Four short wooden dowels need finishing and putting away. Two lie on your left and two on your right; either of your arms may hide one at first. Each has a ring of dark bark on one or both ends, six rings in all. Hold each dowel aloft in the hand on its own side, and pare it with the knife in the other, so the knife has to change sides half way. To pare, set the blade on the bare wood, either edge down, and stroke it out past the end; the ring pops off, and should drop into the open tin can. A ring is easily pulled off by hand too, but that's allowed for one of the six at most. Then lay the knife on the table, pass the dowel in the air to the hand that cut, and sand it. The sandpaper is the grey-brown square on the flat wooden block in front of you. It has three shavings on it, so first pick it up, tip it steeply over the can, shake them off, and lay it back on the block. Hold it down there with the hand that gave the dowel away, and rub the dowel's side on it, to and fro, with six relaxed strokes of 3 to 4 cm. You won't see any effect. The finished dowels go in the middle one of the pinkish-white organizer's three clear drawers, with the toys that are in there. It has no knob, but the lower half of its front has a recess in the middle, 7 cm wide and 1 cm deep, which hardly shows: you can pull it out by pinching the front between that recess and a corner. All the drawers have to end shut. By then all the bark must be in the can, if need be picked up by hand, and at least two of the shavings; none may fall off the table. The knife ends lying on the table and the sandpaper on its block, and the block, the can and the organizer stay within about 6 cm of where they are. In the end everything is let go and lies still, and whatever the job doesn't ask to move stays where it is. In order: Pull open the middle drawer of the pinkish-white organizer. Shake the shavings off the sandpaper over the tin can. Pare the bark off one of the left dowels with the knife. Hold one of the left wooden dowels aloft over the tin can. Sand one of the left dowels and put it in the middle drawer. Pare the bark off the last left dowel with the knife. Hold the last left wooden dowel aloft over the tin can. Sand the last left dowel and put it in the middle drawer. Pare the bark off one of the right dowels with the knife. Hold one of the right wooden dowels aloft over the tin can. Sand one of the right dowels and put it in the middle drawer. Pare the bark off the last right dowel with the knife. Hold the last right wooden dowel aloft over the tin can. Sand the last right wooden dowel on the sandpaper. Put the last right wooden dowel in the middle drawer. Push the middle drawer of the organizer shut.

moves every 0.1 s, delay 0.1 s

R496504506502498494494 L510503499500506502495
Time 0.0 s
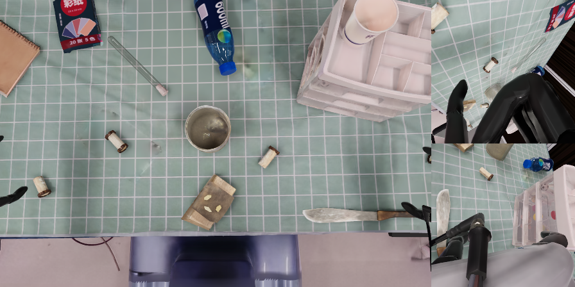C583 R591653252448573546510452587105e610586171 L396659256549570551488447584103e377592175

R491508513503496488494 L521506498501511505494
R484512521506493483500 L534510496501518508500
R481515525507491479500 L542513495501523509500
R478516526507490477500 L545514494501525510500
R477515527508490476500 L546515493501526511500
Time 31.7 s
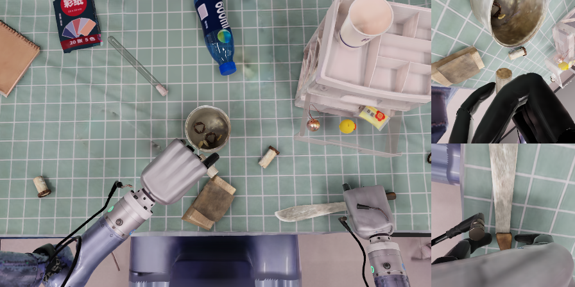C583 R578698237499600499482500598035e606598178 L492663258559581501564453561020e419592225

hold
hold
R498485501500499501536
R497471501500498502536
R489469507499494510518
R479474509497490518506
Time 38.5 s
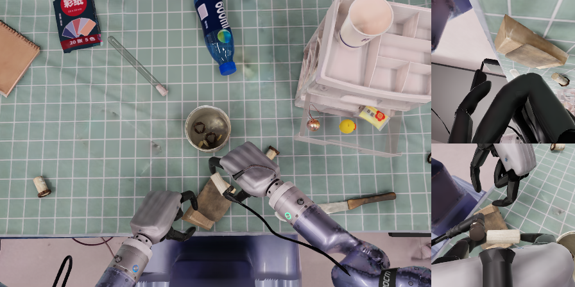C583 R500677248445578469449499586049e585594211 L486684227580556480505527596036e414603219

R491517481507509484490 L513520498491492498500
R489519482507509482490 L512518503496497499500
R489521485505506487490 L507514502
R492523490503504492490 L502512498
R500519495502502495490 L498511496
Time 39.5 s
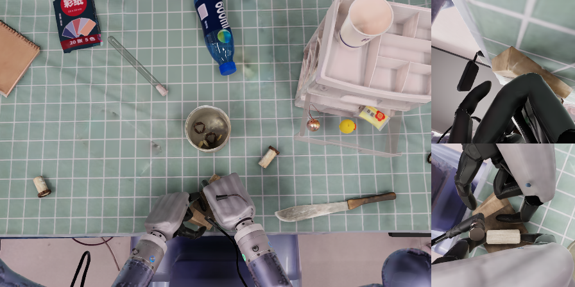C583 R497692238465592485459499591049e567610215 L490693228584552482499534594036e416609216

R503503499 L497505496
R502503498 L497505497
R502503499 L497505497
R502502499 L497505496
R502502499 L497505496
R502502499 L497505497
R502502499 L497505497
R502502499 L497505496
R502502499 L497505496
R502502499 L497505497
R502502499 L497505497
R502502499 L497505496
R500500500 L497505496
R499498502 L497505497
R502499502 L497505497
R505499503 L497505496
R508499505 L497505496
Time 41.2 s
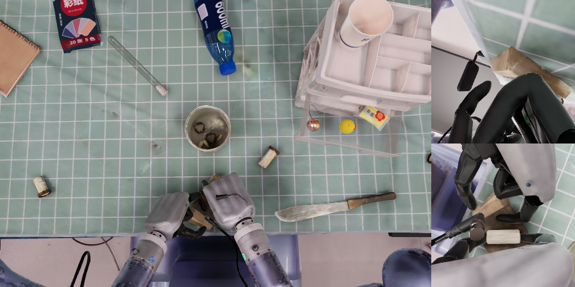C583 R497692238465592484459500591049e568609215 L490693228584552482500534594036e416609216

R510500506 L497505497
R511500507 L497505496
R512500508 L497505496
R513500509 L497505496
R513500510 L496505496
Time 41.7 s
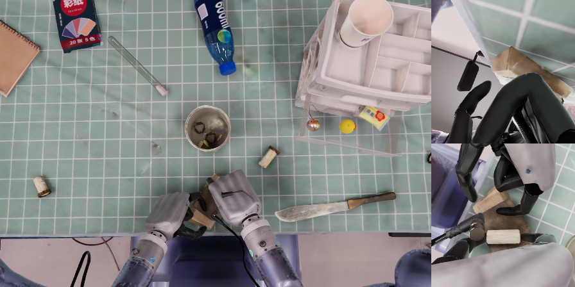C583 R500692240465592483458501591049e571607215 L490693228584552482500533594036e416609216

R513500510 L496505496
R513499510 L496505496
R507500505 L496505496
R500500500 L496505496
R496500497 L496505496
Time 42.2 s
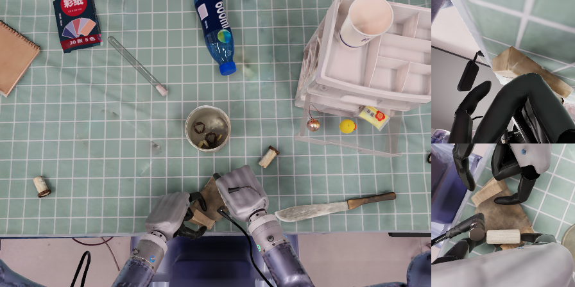C583 R503692242466593484459500591049e572606215 L490693228584552482500533594036e416610216

R494500495 L496505496
R491500493 L496505496
R489500491 L496505496
R487500489 L496505496
R484500487498499502490 L496505496
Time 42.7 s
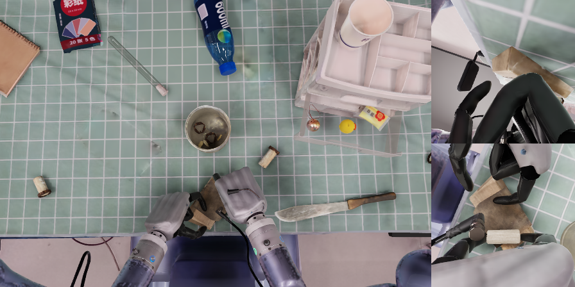C583 R503692242468594488461498592049e570608215 L490693228584552482500533594036e416610216

R482500485497498503490 L496505496
R480500483497498503490 L496505496
R487500487497498503490 L497505496
R497500494498498502490 L497505496
R501500497498498502490 L497505496
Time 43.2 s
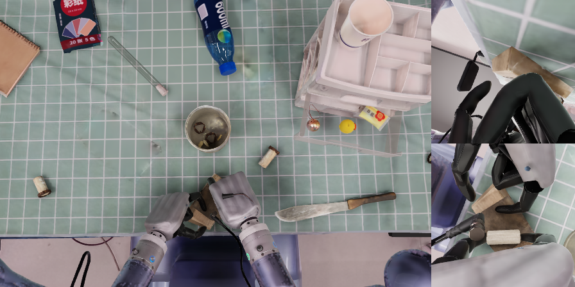C583 R500692239466593487461499592049e569610215 L490693228584552482499533594036e416610216

R503500500 L497505496
R506500502 L497505496
R508500504 L497505496
R507500503 L497505496
R507500504 L497505496
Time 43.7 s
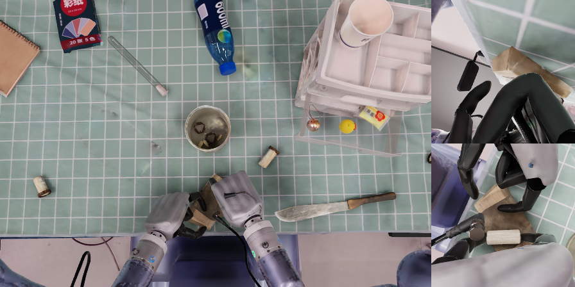C583 R501692239465592484459500591049e572607215 L490693228584552482500533594036e416610216

R509500505 L497505496
R509500506 L497505496
R510500507 L497505496
R510500507 L497505496
R510500507 L496505496
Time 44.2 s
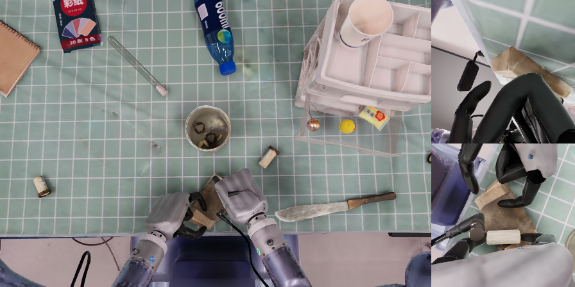C583 R503692240464592483459501591049e573606215 L490693228584552482500533594036e416610216

R507500506 L496505496
R505500505 L497505496
R505500504 L496505496
R505500504 L496505496
R505500504 L497505496
R505500504 L496505496
R505500504 L496505496
R505500504 L496505496
R505500504 L496505496
R504500504 L497505496
R504500504 L497505496
R504500504 L496505496
R504500504 L496505496
R501500501 L496505496
R498500499 L496505496
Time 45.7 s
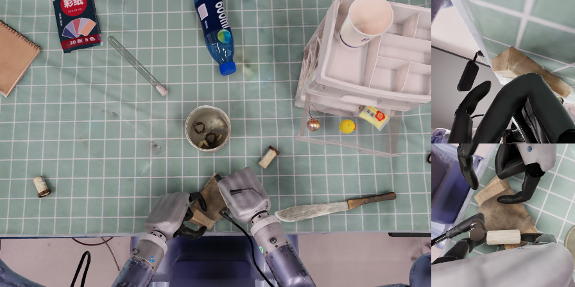C583 R504692241465592484459500591049e574606215 L490693228584552482500533594036e416610216

R496500497 L496505496
R494499495 L496505496
R491499493 L496505496
R489500491 L496505496
R487499489 L496505496
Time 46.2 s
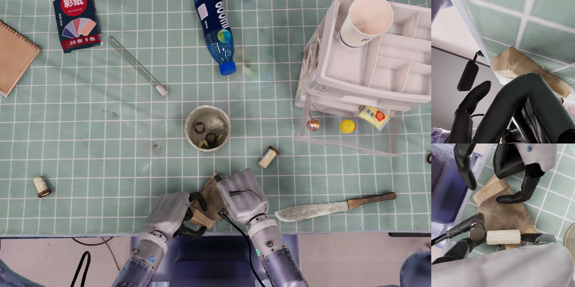C583 R504692241467593487461499592049e571608214 L490693228584552482500533594036e416610216

R484499487 L496505496
R482499486498498502490 L497505496
R484500487498498502490 L497505496
R491500491498498502490 L496505496
R498500495498498502490 L496505496
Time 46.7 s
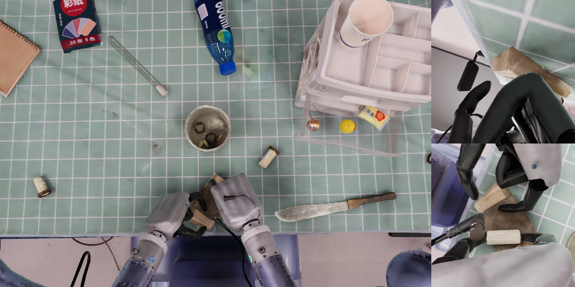C583 R501692238467593487461499592049e570610214 L490693228584552482500533594036e416610216

R501500498 L497505496
R504500500 L497505496
R506500502 L496505496
R508500504 L496505496
R510500506 L497505496
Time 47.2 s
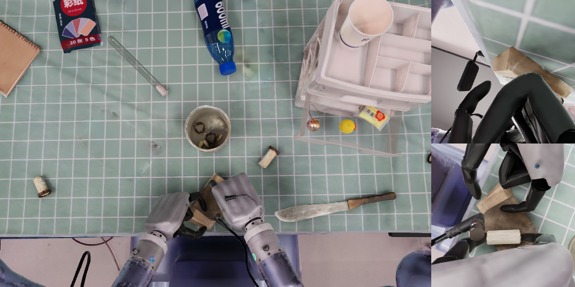C583 R501692238465592484458500591049e572608214 L490693228584552482500533594036e416610216

R512500507 L497505496
R512500508 L496505496
R512499509 L496505496
R507500505 L496505496
R501500500 L496505496
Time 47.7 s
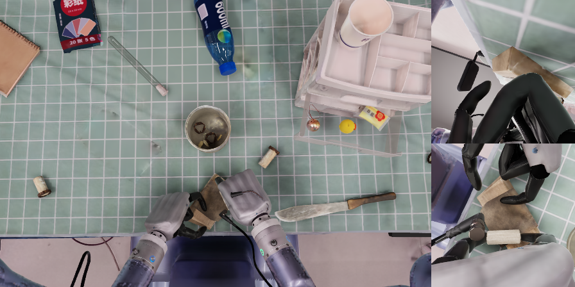C583 R505692240465592483458501591049e574606215 L490693228584552482500533594036e416610216

R496500496 L496505496
R494500494 L496505496
R491500492 L496505496
R489500491 L496505496
R487500489 L496505496
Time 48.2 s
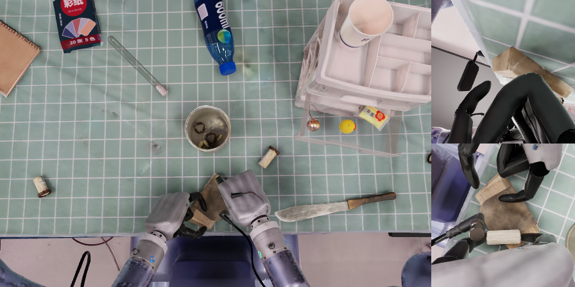C583 R505692240467594487461499592049e572608214 L490693228584552482500533594036e416610216

R484499487 L496505496
R482499485498499502490 L496505496
R482500484498498502490 L496505496
R488496491498499502490 L497505497
R491493496498499502490 L497505497
